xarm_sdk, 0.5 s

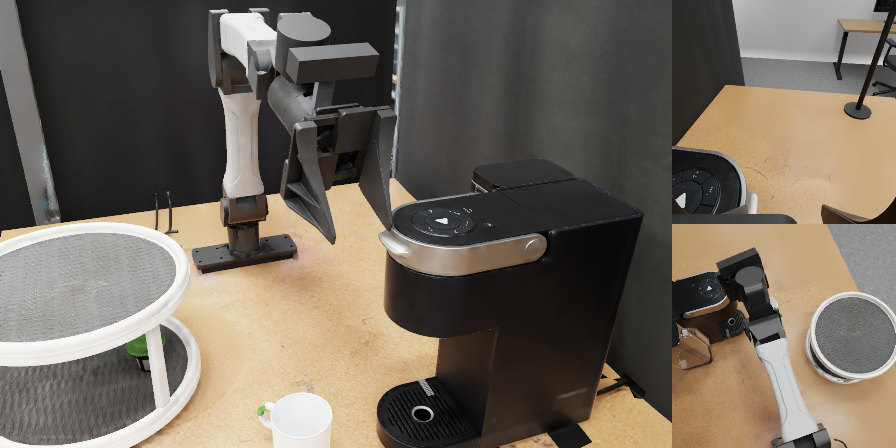R 513 17 317, 94 12 -32, 13 -99 1, 65. Camera 1026 -206 603, -83 32 -45, 35 93 1
arm.set_servo_cartesian([513.3, 17.2, 317.2, 177.8, -71.5, 9.8])
arm.set_gripper_position(745)

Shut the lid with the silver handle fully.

arm.set_servo_cartesian([510.3, 24.7, 310.9, 179.9, -72.6, 10.5])
arm.set_gripper_position(750)
